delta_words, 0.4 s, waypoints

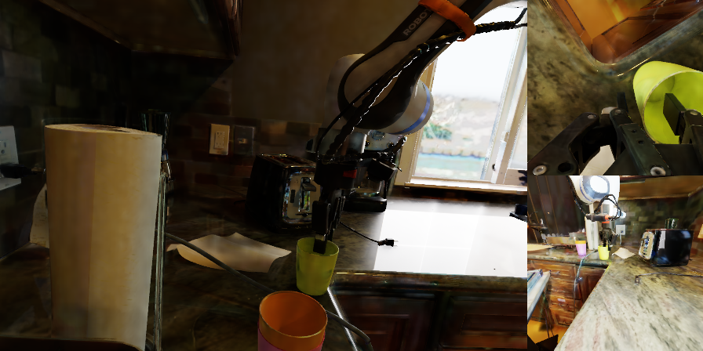R 136 237 515, -5 99 -10, -48 -11 -87, 40. Camera 314, 2 21 98, 100 -8 0

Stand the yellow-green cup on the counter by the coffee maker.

R left 3 up 1 away 3 tipaway 0 open 1
